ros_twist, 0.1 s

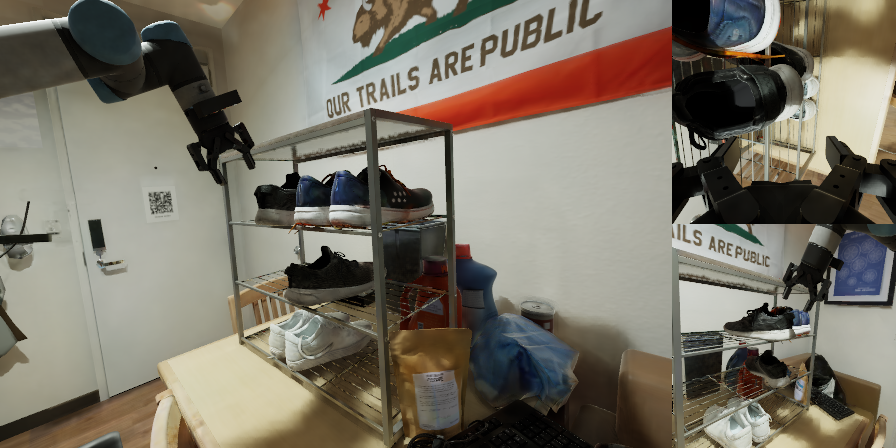R 554 16 556, 42 2 -91, -91 -4 -42, 76. Camera 222 -645 506, 69 72 -12, 71 -70 -7

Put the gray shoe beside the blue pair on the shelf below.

twist: {linear: {x: 0.030, y: -0.040, z: -0.015}, angular: {x: 0.00, y: 0.00, z: 0.25}}
gripper: {position: 0.049}
